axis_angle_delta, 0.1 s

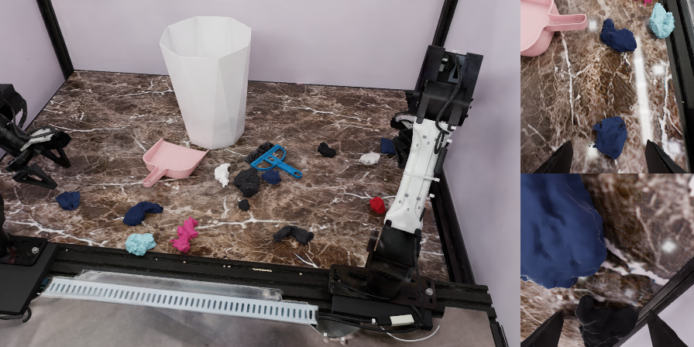R 397 -518 12, -1 1 -100, 49 -87 -1, 78. L 165 316 90, -1 -61 -79, -100 1 0, 64. Camera -486 -221 767, 72 9 -69, 12 -99 0

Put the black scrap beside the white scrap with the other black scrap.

right gripper: 7.9
left position: 0.0 0.0 0.0; rotation: -0.12 0.99 -0.01 0.1; gripper: 6.4
